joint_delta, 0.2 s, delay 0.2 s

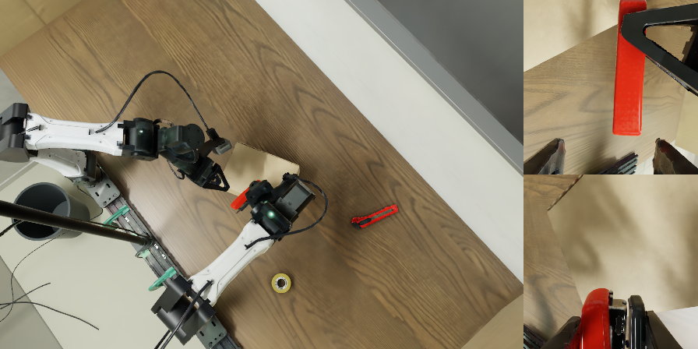R joints 7 94 73 -52 -37 14, 340 -114 177, 16 62 -77, 1 -78 -62, 29. L joints -39 82 61 -23 25 -62, 270 -51 213, 25 -72 -65, 11 -64 76, 42. Camera 215 -277 1225, 15 17 -97, 77 -64 0

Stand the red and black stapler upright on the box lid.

R500500500500500500494 L495510514497504496501
